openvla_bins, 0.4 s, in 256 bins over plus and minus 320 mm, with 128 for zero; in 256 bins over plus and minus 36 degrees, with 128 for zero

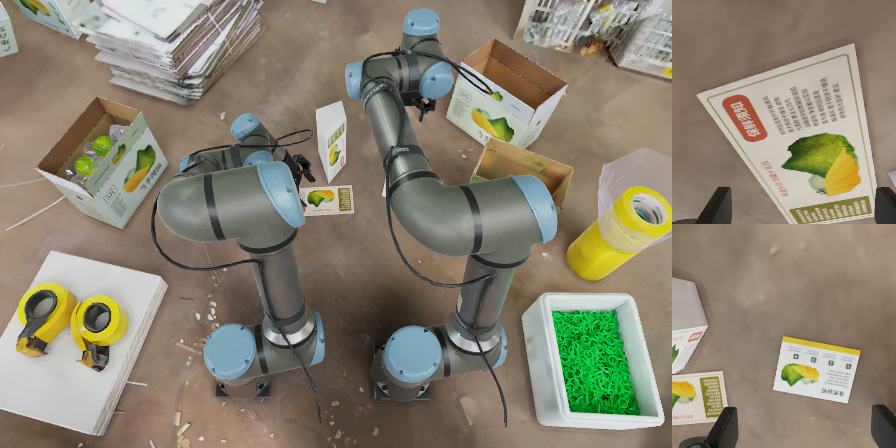R 183 -286 1288, 1 46 89, 100 1 -1, 87. L -82 -90 1424, 49 52 70, 27 -86 44, 88. Camera 1269, -1 -46 -89

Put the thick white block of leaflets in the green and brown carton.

75 117 143 128 114 101 255 128 128 128 128 128 128 255
